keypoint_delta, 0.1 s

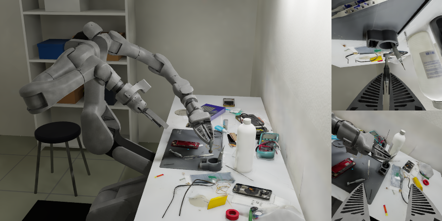R -14 619 1507, 74 67 -7, 22 -33 -92, 119. L 195 698 1520, 26 34 -90, 96 -16 22, 13. Camera 824, 0 34 94, 100 0 0

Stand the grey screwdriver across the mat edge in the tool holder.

L496501498493499497502498500
